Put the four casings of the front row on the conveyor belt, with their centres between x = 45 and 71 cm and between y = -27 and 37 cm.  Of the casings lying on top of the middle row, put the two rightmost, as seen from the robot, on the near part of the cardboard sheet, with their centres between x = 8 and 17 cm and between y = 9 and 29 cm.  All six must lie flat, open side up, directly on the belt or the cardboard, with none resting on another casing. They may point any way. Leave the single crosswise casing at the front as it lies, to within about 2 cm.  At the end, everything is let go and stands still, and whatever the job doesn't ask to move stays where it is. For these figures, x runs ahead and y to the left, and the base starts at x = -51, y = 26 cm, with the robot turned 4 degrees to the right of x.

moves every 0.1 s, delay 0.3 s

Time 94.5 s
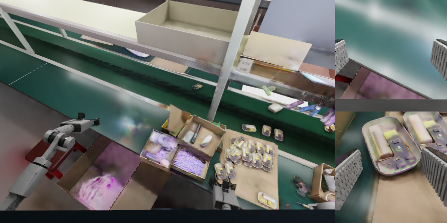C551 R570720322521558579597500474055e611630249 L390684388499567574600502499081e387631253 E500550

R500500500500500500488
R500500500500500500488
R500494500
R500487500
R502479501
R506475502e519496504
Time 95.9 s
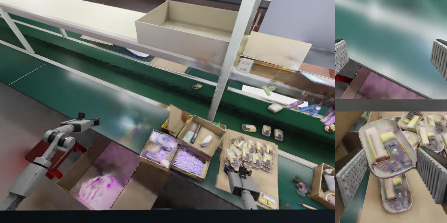C551 R584695330520559579597501475050e634623254 L390684388499567574600502499081e387631253 E500550

hold
hold
hold
R502501503e501499501
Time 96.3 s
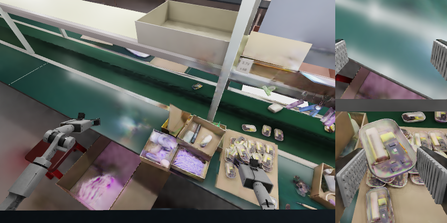C551 R592687333521558579596501473050e643619256 L390684388499567574600502499081e387631253 E500550

R508506513503500500490e503498503
R516511527506500500490e505497506
R527516539508500499490e507495508
R538520547508499499490e509494510
R551524551507499499490e511492512
R565526552505500498490e511491514
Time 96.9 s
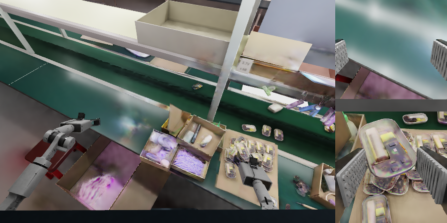C551 R595691340520554582597503474050e644618258 L390684388499567574600502499081e387631253 E500550

R578528549502502497490e511491515
R590527543499504498490e511490516
R599525535497506499490e512489515
R606521525495508499490e511489514
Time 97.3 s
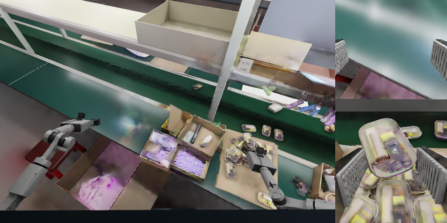C551 R617702361519547586597505476050e648615263 L390684388499567574600502499081e387631253 E500550

R605516513494510499490e510490513
R597510504494512499490e508491512
R582506497494511500490e507492510
R562502495496509501490e506493507
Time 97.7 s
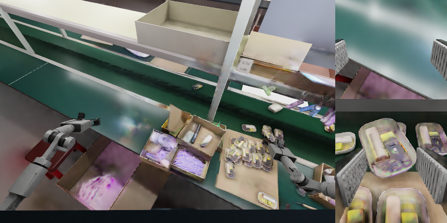C551 R658714374527552581594503466050e652611269 L390684388499567574600502499081e387631253 E500550

R537500496498506500490e503496504
R513499499e501499502
R502500500
hold
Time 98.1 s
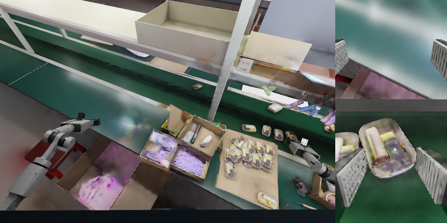C551 R691716373539558572588499452050e655608273 L390684388499567574600502499081e387631253 E500550

hold
hold
hold
R500506500
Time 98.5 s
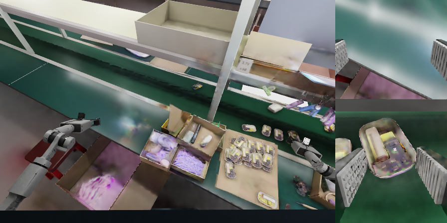C551 R692715374540558571587500451050e655608274 L390684388499567574600502499081e387631253 E500550

R500511500
R499513500
R499508501
R499506501
R500507500
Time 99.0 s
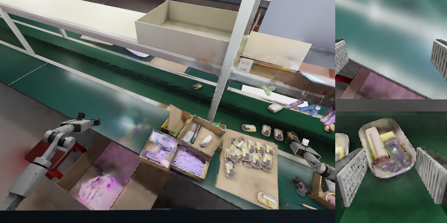C551 R692719374540558571587500451050e652609276 L390684388499567574600502499081e387631253 E500550

R500504500500500500514
R499501501500500500512
R500500500500500500511
hold
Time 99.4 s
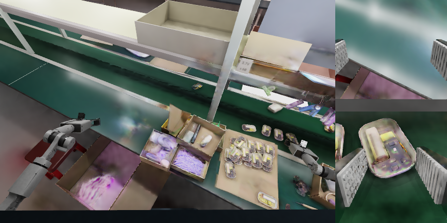C551 R692722374540558571587500451050e649610280 L390684388499567574600502499081e387631253 E500550

hold
hold
hold
R500494500
